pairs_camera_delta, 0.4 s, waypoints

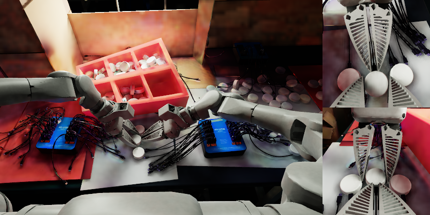R -71 130 904, -79 44 43, -6 -75 65, 8. L -111 135 905, 46 59 66, -5 76 -65, 48. Camera 801, -2 -65 -76

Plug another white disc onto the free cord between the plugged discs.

R: position x=+1 y=-1 z=-2 rotation rx=+0.2 ry=-0.4 rz=+0.2 grip=-8 | L: position x=+3 y=+0 z=-2 rotation rx=-0.1 ry=+0.6 rz=-0.2 grip=-11
